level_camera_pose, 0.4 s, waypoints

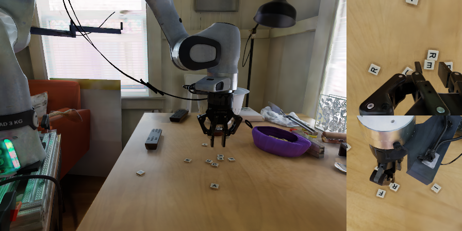R 140 264 632, -1 100 0, 100 1 0, 32. Camera 316, 0 27 96, 100 0 0
R535566408499600500600501500032

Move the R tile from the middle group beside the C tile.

R539573409500600500600500492033
